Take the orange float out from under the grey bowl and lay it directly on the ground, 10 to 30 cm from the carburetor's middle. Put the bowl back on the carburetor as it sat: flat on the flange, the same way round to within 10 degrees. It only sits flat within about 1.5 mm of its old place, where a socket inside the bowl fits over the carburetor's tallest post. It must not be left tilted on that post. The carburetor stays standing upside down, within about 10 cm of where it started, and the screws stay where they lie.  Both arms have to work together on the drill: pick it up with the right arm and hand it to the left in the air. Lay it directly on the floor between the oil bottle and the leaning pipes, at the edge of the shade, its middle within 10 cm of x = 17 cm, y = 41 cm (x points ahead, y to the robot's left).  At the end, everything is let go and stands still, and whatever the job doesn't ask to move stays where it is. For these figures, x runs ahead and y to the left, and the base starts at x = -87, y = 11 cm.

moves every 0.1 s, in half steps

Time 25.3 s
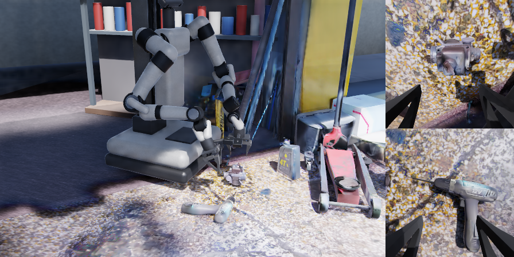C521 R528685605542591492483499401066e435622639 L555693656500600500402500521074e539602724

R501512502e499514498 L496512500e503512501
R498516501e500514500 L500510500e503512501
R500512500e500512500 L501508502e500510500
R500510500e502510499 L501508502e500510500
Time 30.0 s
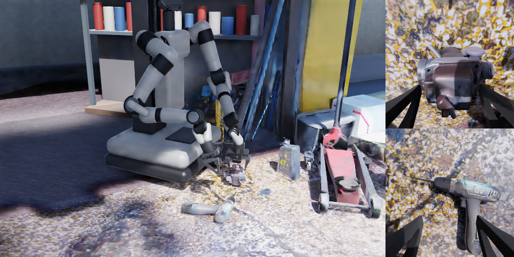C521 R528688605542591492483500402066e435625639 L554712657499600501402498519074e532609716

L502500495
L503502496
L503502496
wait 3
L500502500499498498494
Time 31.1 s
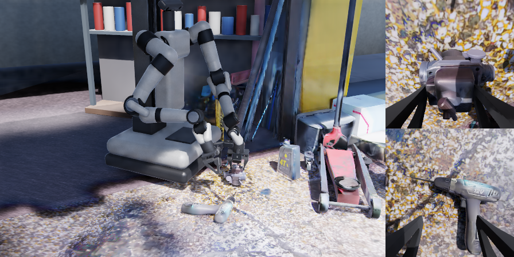C521 R528688605542591492483500402066e435625639 L555712656500600500402500519056e532609716

L499502503501500502488
L500502500500500500488
L500502500502500499494
L500502500500500500494
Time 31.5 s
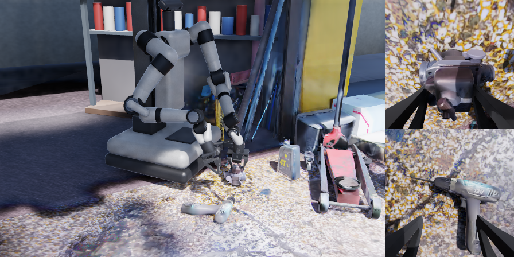C521 R528688605542591492483500402066e435625639 L555712656500600500402500519054e532609716

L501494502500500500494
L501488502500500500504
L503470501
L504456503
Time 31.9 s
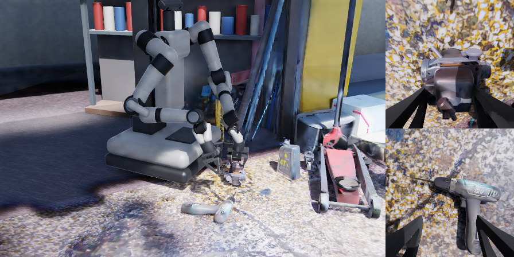C521 R528688605542591492483500402066e435625639 L554708655500600500402500519054e534608719

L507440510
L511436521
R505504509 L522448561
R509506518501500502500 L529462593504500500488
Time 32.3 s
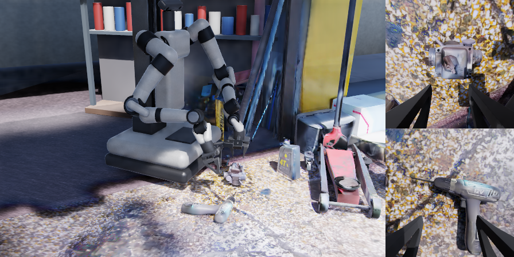C521 R528688606542591492482500402066e436625639 L555695659499600497402500520044e540605728

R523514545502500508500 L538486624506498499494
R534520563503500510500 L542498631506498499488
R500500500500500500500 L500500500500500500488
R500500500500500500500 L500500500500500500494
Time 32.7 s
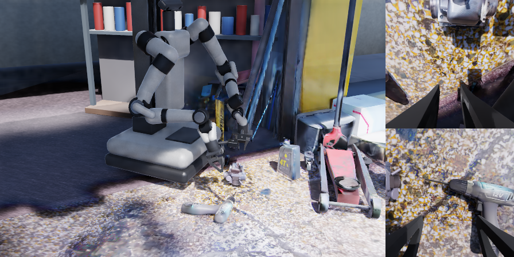C521 R531690612538592493482500402066e440627642 L560695675500600502402499518026e544602742

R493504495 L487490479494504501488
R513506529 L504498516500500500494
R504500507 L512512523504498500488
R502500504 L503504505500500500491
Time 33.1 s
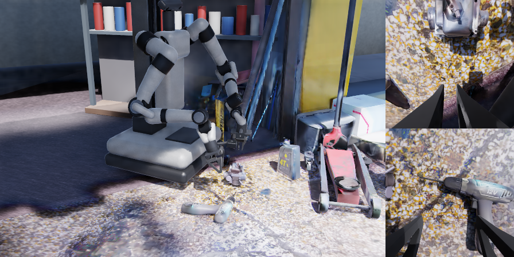C521 R531691612538592493482499402066e439627641 L560694674499600500402499519011e544602742

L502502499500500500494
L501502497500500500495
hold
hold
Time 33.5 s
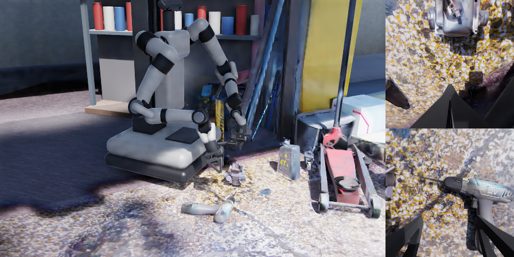C521 R531691613538592493482500402066e439627641 L560694674499600500402499519000e544602741

hold
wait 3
L498502492502500499508
L496500488505502497508
L491498473512504496520
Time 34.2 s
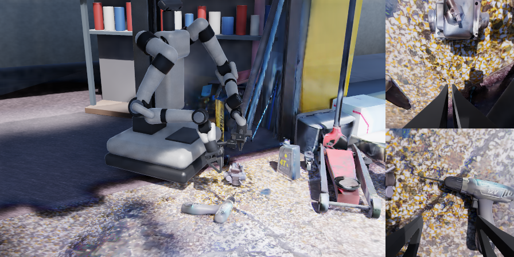C521 R531691613537592493482500402066e439627641 L559694673500600502402499520008e543602738

L488498463518504495516
L485496445522504495530
L482492435524504494523
L481490433522504495530
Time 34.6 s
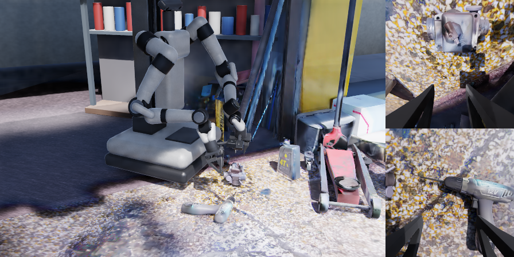C521 R531691613537592493482500402066e439627641 L558694664503598519402499522044e540599719

L483488437520506494518
L486490451518504495520
L485492458513504495512
L486496469508504498510
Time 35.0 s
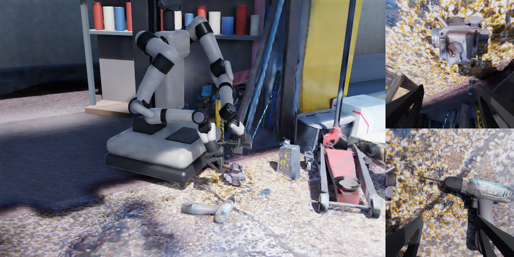C521 R531691613537592493482500402066e439627641 L557692656508595530403501524068e533594701

L485502479504502500505
L487506493
L491506500
L492506502
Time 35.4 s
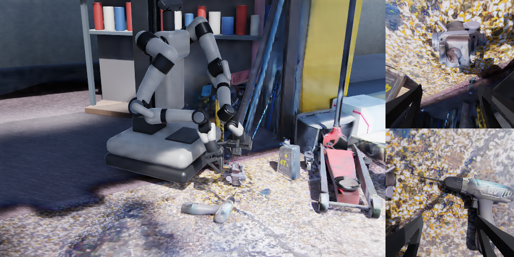C521 R531691613537592493482500402066e439627641 L556692654509595531403501525072e530593697

L495506503
L495506503
L494506501
L495506503
L496504502
hold
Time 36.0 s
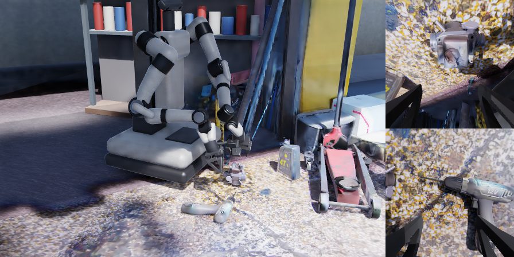C521 R531691613537592493482500402066e439627641 L555692655509595531403501525072e530594697

hold
R500516500e500516500 L500516500e502516504
R500530500e500530500 L500530500e502530504
R498542501e498540501 L501542502e501540502
R498546501e498544501 L498544501e501544502
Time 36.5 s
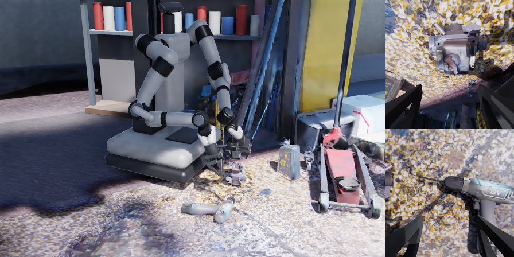C521 R531695613538592493482500402066e439631641 L555697655509594532403501525072e530598697

R498546501e498544501 L500544500e501544502
R498546501e498546501 L502544499e501544502
R498546501e498546501 L500544500e501544502
R498534501e500532500 L500532500e501532502
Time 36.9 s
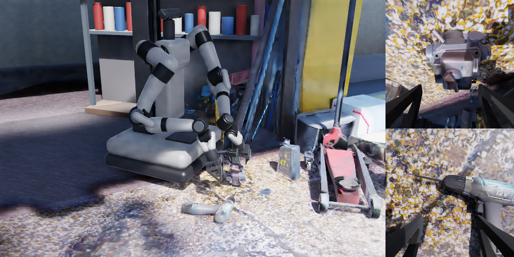C521 R531702613538592493482500402066e439638641 L555704655509595532403500525072e530604697

R498522501e500520500 L502520499e501518502
R500512500e500512500 L500510500e503510501
R500510500e500510500 L500506500e503506501
R499508498e500510500 L500508500e503506501
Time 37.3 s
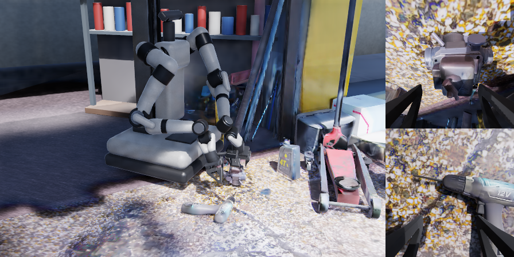C521 R531703612538592493482499402066e439639641 L555705655509594532403501525072e529606697

R499510498e499512498 L500508500e504506500
R500512500e499514498 L498508501e504506500
R500512500e500514500 L508506498e504508500
R499510498e500510500 L512504496e503506501
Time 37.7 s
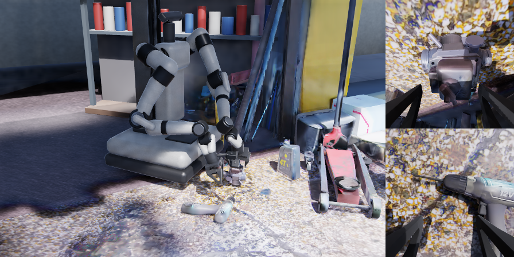C521 R531704613538592493482500402066e439641641 L555707655508594532403500525072e529608697

R499508498e500510500 L505506497e503506501
R499508498e499510498 L499508498e503506501
R499510498e499512498 L498508501e505506502
R499510498e499514498 L497506499e507504501
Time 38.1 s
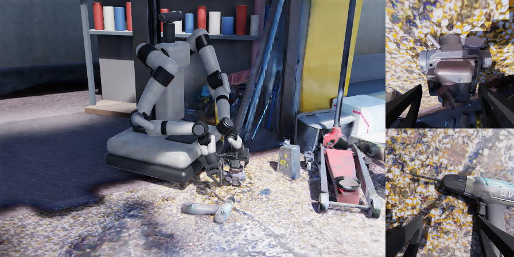C521 R531705613538592493482500402066e439641641 L553708655506595532403498524072e529608697

R500510500e500512500 L508504498e504504500
R497508499e500508500 L514500497e503502501
R499504498e500504500 L512498496e503500501
Re500504500 L506498499e503500501
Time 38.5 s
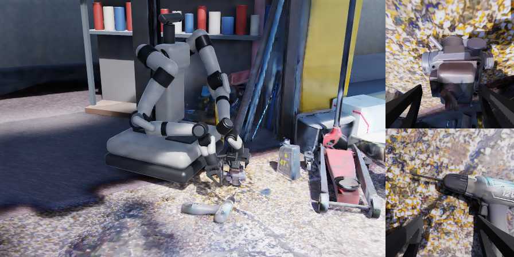C521 R531706613538592493482500402066e439642641 L555708655508595532403500525072e530609697

Re500504500 Le503500501
hold
L508500498
L504502498
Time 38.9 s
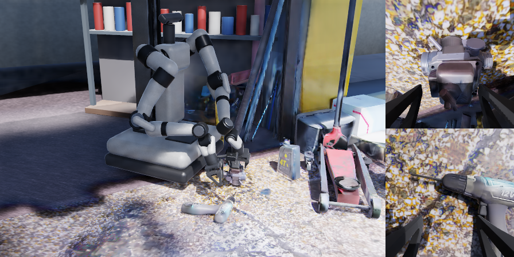C521 R531706613537592493482500402066e439642641 L554708655507595531403499524072e530609697

hold
hold
hold
hold
hold
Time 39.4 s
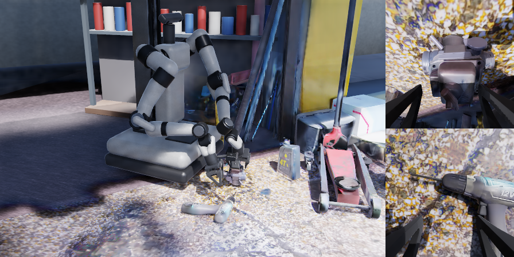C521 R531706612537592493482500402066e439642641 L555708655508594532403500524072e530609697

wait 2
L498506501
L496510502
L495514503
L492516502
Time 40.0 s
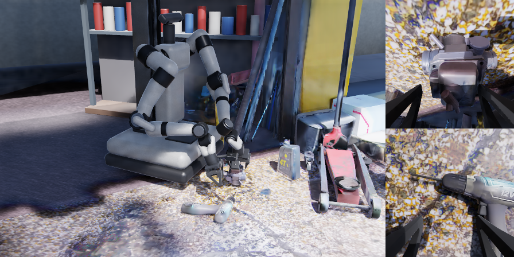C521 R531706612537592493482500402066e439642641 L555709656509594532403501524072e529609697

L494510496499500503494
L494506496499500503494
L494504496499500503488
L494504496499500503488
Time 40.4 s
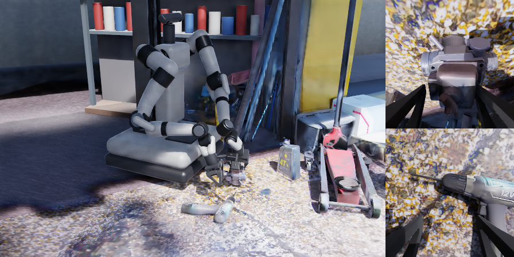C521 R531706612537592493482500402066e439642641 L555710656509594532403501524059e529609696

L495504498499500503488
L495504498499500503488
L496504500499500503494
L497504499498500501494
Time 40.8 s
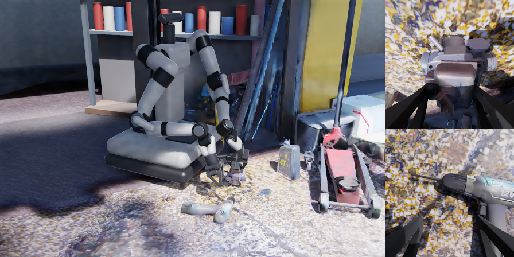C521 R531706612537592493482500402066e439642641 L555710655509594532403501525055e529609696

L497494495498500501494
L499486498500500500504
L504478498
L505470497
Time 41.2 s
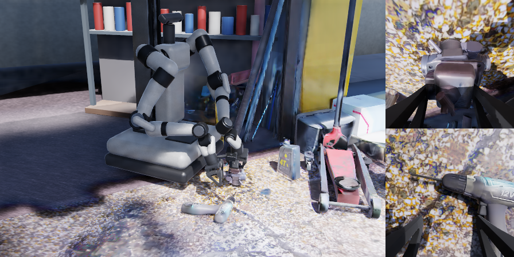C521 R531706612537592493482500402066e439642641 L554707653508595530403500525055e530609697

L505480502
L506492504
L505500509
L504500507
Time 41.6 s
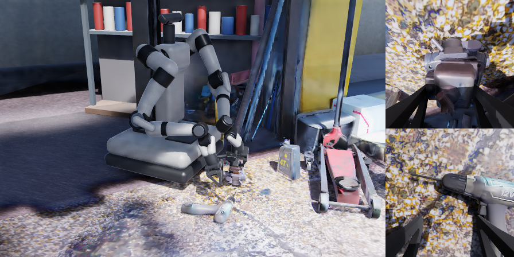C521 R531706612537592493482500402066e439642641 L554705652508595530403500526055e531608698

L504500507
L504500507
L502500504
L502502504
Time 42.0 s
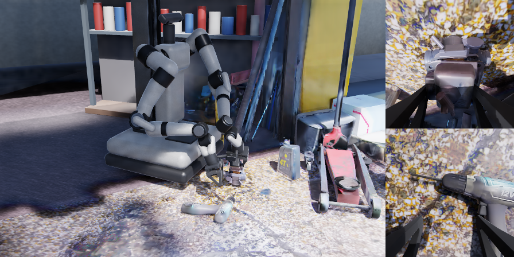C521 R531706612537592493482500402066e439642641 L554705653508595531403501525055e531608698

hold
hold
R500488500e500488500 L500488500e499486498
R500474500e500474500 L500474500e499472498
R500462500e500462500 L502460499e500460500
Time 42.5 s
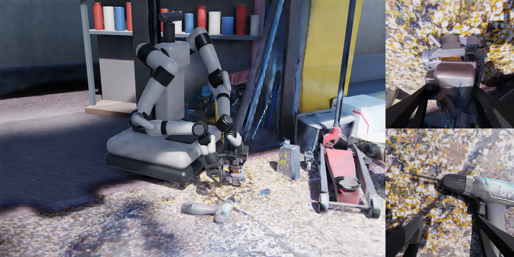C521 R531704612537592493482500402066e439640641 L554703654507595531403499525055e531606698

R500456500e500456500 L506454499e500456500
R500454500e500456500 L504454498e500456500
R500454500e500456500 L501454497e499456498
R500456500e500456500 L502454499e499456498
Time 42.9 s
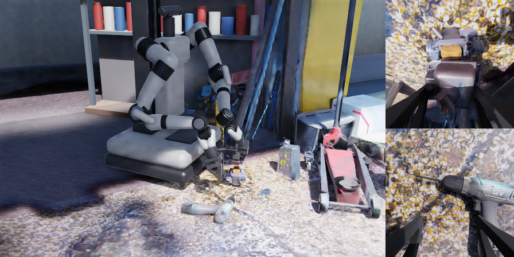C521 R531697612537592493482499402066e439633641 L554696654508595531403500525055e531599698

R498458501e500456500 L504456498e499458498
R500470500e500470500 L504470498e499472498
R498484501e500484500 L502484499e499486498
R499496503e500494500 L499496498e500496500
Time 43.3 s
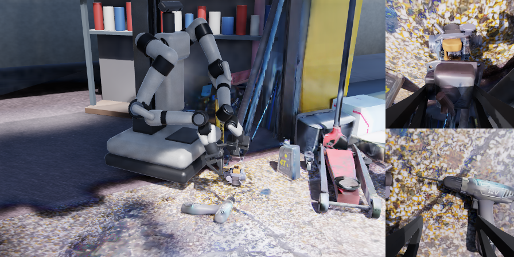C521 R531693612537592493482499402066e439629641 L554692654508595531403500525055e531594698

R499498503e500498500 Le499498498
Re500498500 Le499498498
hold
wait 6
L503498510
